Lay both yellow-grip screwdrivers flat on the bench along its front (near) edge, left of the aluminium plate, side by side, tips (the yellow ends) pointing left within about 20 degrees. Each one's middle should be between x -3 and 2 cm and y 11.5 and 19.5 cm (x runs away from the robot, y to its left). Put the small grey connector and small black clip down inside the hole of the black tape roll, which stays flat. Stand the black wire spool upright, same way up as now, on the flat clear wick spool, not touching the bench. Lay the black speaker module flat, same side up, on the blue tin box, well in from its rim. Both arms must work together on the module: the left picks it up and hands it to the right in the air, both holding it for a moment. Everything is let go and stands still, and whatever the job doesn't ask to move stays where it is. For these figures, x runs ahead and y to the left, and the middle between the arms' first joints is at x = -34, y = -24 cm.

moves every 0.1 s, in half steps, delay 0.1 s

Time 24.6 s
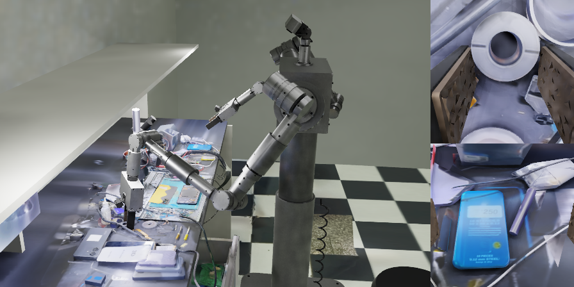C520 R490677813423563512516501599078e635652789 L424705615488599495462500592034e506659574

hold
hold
L500500500500500500492
L500500500500500500492
L504496502500500500493
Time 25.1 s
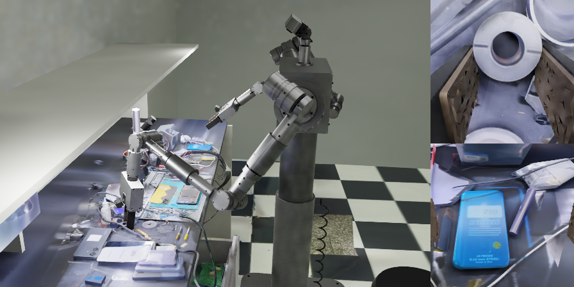C520 R490677813423563512516501599078e635652789 L424705615488599495462500592031e506659574

L508492503500500500493
L506490502500500500493
L502490500
L502486500
L504482502
